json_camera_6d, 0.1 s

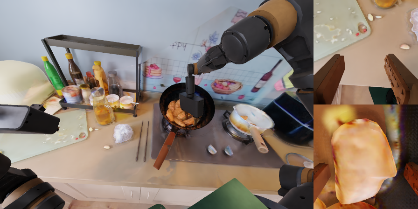R 193 89 605, 15 89 43, 40 34 -85, 62. L -337 75 330, -13 36 92, 99 5 12, 32. Base. Head -24 42. Camera 513, 12 -76 -64
{"right": {"position": [0.193, 0.089, 0.605], "rotation": [0.903, -0.302, 0.305, 0.401, 0.341, -0.850], "gripper": 0.062}, "left": {"position": [-0.337, 0.075, 0.330], "rotation": [0.009, -0.930, 0.367, 0.992, 0.055, 0.115], "gripper": 0.032}, "base": [0.000, 0.000, 0.000], "head": [-0.421, 0.731]}

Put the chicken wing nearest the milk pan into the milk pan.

{"right": {"position": [0.193, 0.089, 0.605], "rotation": [0.904, -0.301, 0.303, 0.399, 0.342, -0.851], "gripper": 0.062}, "left": {"position": [-0.337, 0.075, 0.330], "rotation": [0.009, -0.930, 0.367, 0.992, 0.055, 0.116], "gripper": 0.032}, "base": [0.000, 0.000, 0.000], "head": [-0.419, 0.734]}
